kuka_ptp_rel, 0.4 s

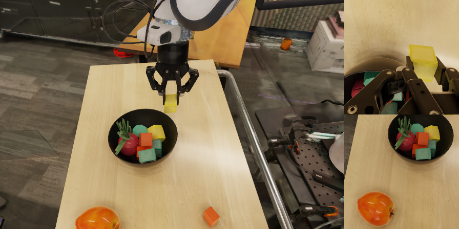R joints -20 10 1 -120 19 127 -115, 549 -134 76, 7 26 -96, -99 10 -5, 33. Camera 594 339 552, -7 -66 -75, -99 10 0

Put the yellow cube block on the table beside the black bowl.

PTP_REL {A1 -0.04, A2 2.80, A3 0.17, A4 0.12, A5 -0.48, A6 1.56, A7 -0.22}
GRIP(0.0)
